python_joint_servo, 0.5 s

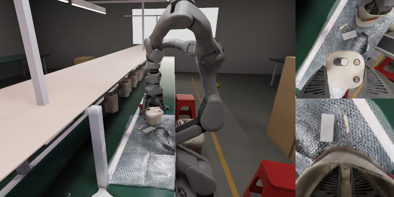R joints 34 -23 -128 -117 139 -42 -40, 318 -47 47, 0 0 -100, 82 -58 0, 27. L joints -83 47 153 -139 -121 58 7, 294 214 215, 0 0 -100, -85 -53 0, 114. Camera 189 1217 665, 13 -93 -34, -99 -14 0
right.servo_j([0.586, -0.396, -2.232, -2.040, 2.420, -0.728, -0.704])
right.gripper.move(0.027)
left.servo_j([-1.456, 0.821, 2.675, -2.419, -2.103, 1.014, 0.118])
left.gripper.move(0.114)

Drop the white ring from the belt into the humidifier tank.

right.servo_j([0.653, -0.422, -2.206, -2.079, 2.490, -0.764, -0.717])
right.gripper.move(0.029)
left.gripper.move(0.109)
